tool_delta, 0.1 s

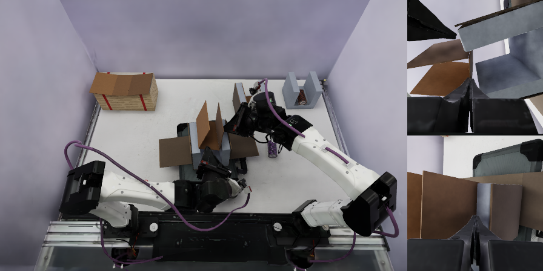R 63 693 479, -61 56 57, 71 70 8, 0. L 2 711 396, 26 18 95, -27 96 -11, 2. Camera 949, -2 84 54, 100 2 0

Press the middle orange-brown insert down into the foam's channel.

R490513509497497499500 L496498497501497497498
